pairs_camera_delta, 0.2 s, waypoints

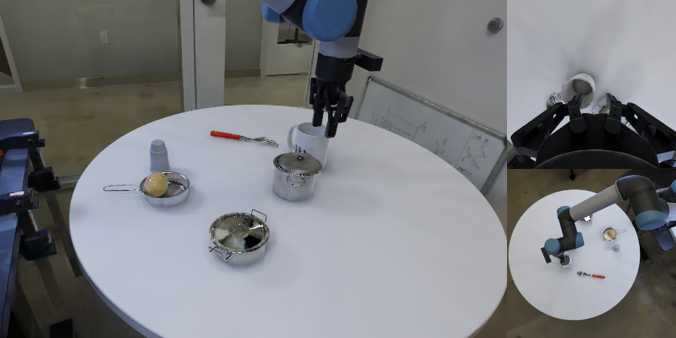R 157 -98 768, -6 85 52, 33 51 -79, 51. Camera 428, 6 -85 -52

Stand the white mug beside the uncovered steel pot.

position x=+0 y=+15 z=+9 rotation rx=+0.0 ry=+0.1 rz=+0.1 grip=-1
